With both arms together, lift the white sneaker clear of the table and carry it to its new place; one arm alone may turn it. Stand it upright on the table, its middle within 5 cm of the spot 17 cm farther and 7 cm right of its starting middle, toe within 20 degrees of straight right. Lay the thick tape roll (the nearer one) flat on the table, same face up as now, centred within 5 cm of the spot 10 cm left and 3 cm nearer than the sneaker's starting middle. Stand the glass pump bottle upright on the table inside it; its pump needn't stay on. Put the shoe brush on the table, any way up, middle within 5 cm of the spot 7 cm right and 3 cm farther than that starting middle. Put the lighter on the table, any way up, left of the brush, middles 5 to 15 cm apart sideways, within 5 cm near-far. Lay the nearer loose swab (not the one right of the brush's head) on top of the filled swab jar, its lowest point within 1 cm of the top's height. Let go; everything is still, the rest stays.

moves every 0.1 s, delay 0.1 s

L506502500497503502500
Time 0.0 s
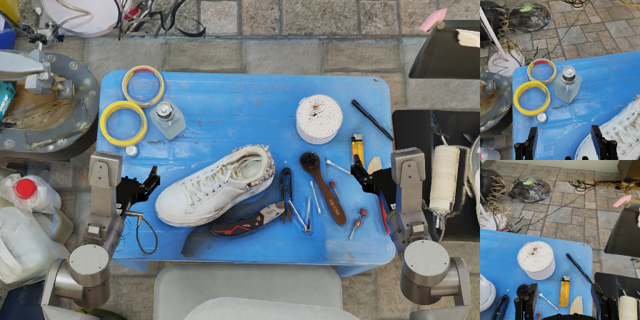C576 R568771319489555583599499514070e579724184 L456777315516560578598498482071e433723185

L511503500495506503500
L524503502490512506494
L532505501485516509494
L540502504484520510491
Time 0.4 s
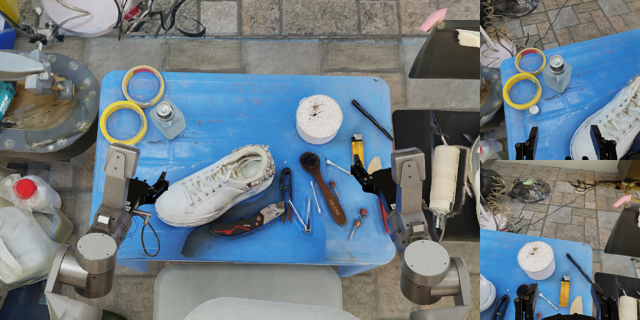C576 R568771319489555583599499514070e579724184 L461781314519572567596501471067e430725192

L542503505483521511494
L542505505483521511491
L542505506483521511494
L534507505481522515491e448445650
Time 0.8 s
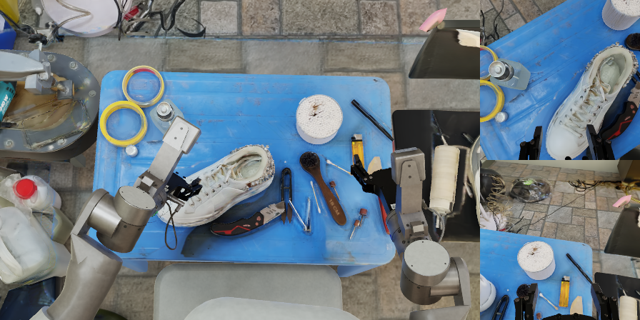C576 R568771319489555583599499514070e579724184 L479783313527587542584501445057e421729219

L535512501476525520494e473423669
L531517499472529525491e504406677
L522520503471531530494e537389675
L510519512473530533492e568380656
